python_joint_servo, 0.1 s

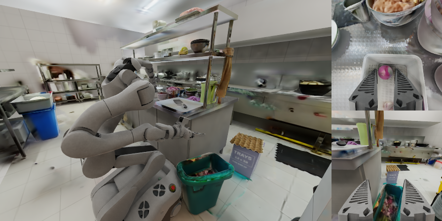R joints -127 2 9 -163 4 -17 5, 346 -264 -74, 94 -1 -35, 0 -100 3, 119. L joints -91 54 153 -70 -92 61 -18, 594 562 28, 36 15 -92, -13 -97 -20, 65. Camera -283 -690 352, 60 72 -34, 77 -64 -1
right.servo_j([-2.214, 0.043, 0.155, -2.853, 0.078, -0.302, 0.084])
right.gripper.move(0.119)
left.servo_j([-1.584, 0.949, 2.664, -1.214, -1.613, 1.071, -0.318])
left.gripper.move(0.065)

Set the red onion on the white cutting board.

left.servo_j([-1.591, 0.942, 2.680, -1.211, -1.618, 1.056, -0.332])
left.gripper.move(0.039)
